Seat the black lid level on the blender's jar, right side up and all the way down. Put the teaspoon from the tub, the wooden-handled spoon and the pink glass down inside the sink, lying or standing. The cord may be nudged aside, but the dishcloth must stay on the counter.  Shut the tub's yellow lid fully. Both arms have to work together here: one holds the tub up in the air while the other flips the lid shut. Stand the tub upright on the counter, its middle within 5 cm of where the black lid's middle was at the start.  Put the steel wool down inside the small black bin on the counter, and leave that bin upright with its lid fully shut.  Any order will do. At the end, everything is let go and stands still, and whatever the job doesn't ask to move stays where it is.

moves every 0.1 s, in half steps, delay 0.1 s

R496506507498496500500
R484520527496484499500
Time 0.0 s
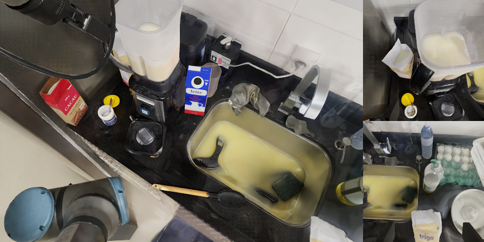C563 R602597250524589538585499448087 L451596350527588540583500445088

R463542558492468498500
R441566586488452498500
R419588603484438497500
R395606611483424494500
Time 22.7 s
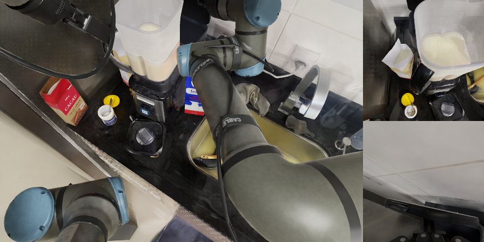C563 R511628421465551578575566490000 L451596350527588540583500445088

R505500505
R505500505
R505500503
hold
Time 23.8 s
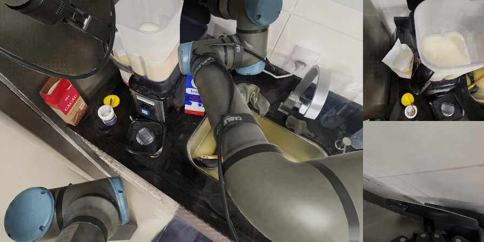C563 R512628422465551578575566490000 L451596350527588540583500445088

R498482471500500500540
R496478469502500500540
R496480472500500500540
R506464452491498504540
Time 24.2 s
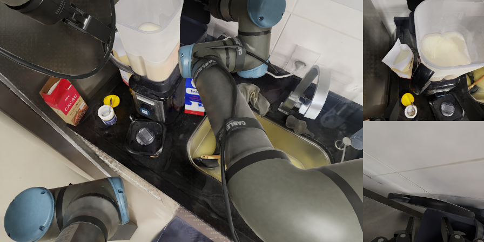C563 R512626417465552578575566490051 L451596350527588540583500445088

R516448434481496510536
R526432414474494515524
R532430415470494516511
R520454445479496510500
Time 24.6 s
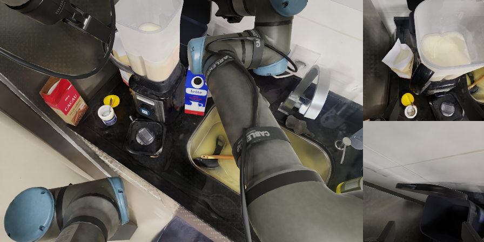C563 R515617405460559570571569483086 L451596350527588540583500445088

R509476477493500505500
R498494500
R498496498
R496496497
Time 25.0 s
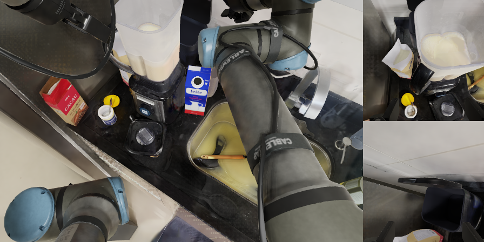C563 R518614401457562566569570479087 L451596350527588540583500445088

R498496498
R498496500
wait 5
R500504500498500500500
R500516502490502500500
R501534504481506502500
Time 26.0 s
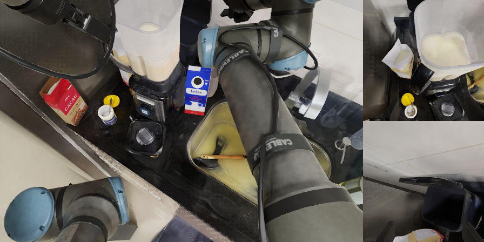C563 R517613400457562566569570479087 L451596350527588540583500445088

R503554505471510504500
R504572503462514504500
R506582499456516505500
R508590493450518504500
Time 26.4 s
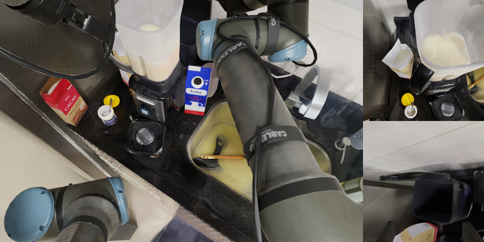C563 R518624401461575554564564458087 L451596350527588540583500445088

R510594484446520503500
R512594474445524501500
R513590466445526499500
R513584458446524497500
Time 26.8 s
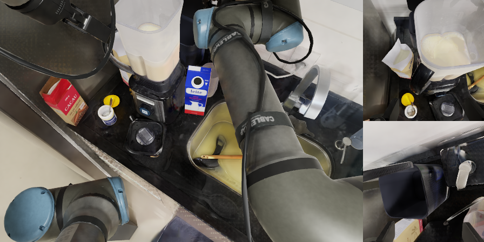C563 R519639397465587534557548433087 L451596350527588540583500445088

R512576453446524497500
R513568450450522496500
R513558450454522494500
R514548452460518494500
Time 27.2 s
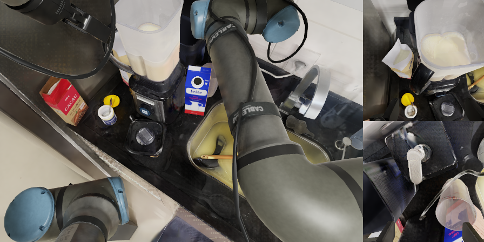C563 R522653387471596505545518412087 L451596350527588540583500445088

R511538459467516493500
R509528469475512495500
R506518481484508497500
R502510492492502498500
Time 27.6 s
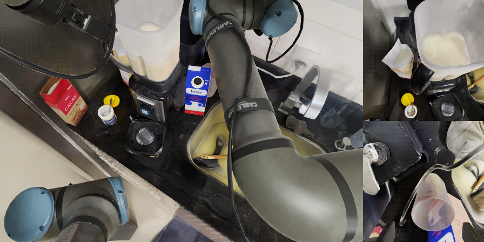C563 R524657381474596491537501407087 L451596350527588540583500445088

R500506498
R500506500
R500506498
R500506498
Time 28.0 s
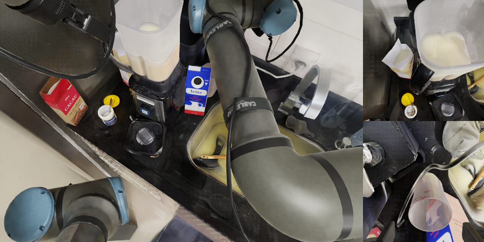C563 R524658381474596490537500407087 L451596350527588540583500445088

R500504500
hold
hold
hold
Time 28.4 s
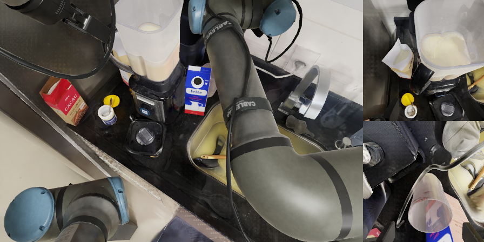C563 R524658381474596489537500407087 L451596350527588540583500445088

hold
R495522497
R486562489
R481578484
R488544489
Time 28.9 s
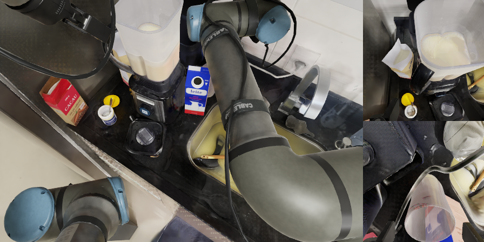C563 R522665379475596489538499407087 L451596350527588540583500445088

R496508497
R500494500
R500494500
R500494500
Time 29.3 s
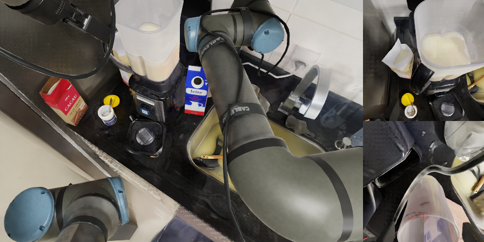C563 R521669378475596489538499407087 L451596350527588540583500445088

R500496502
hold
hold
hold
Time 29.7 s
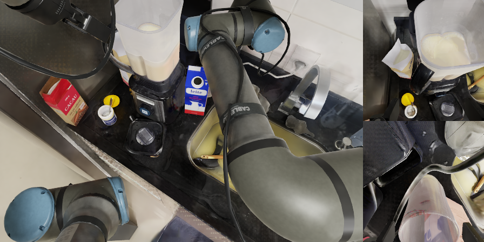C563 R521669379474596489538500407087 L451596350527588540583500445088

hold
R500500500500500500460
R500500500500500500460
R500500500500500500460
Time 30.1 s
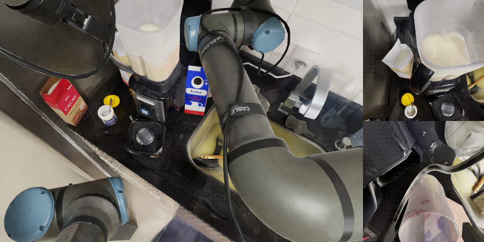C563 R521669379474596489538500407079 L451596350527588540583500445088

R500500500500500500460
R500500500500500500460
R500500500500500500460
hold
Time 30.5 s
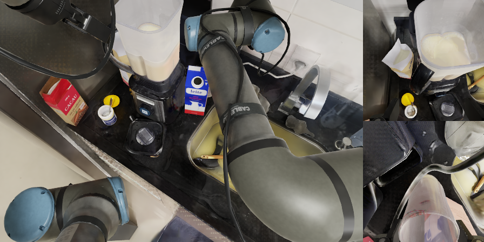C563 R521669379474596489538500407072 L451596350527588540583500445088

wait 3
R513464499
R525428499
R539408478502490500490
R546418459504482503490
R549430435504472503490
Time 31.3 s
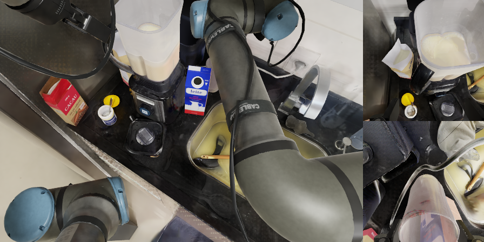C563 R526657376475596489541500409072 L451596350527588540583500445088

R549438431504472503490
R549442424504468503490
R548442426504470503490
R548440426504468503490
